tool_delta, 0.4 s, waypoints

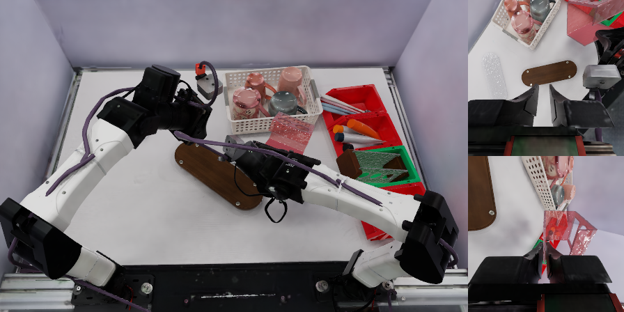R 118 752 457, 6 60 80, 30 -78 56, 4. L -82 691 490, 56 67 48, 64 0 -77, 26. Camera 946, 0 86 52, 100 0 0

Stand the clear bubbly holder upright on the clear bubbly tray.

R525469483486518478496 L500532519468487515501
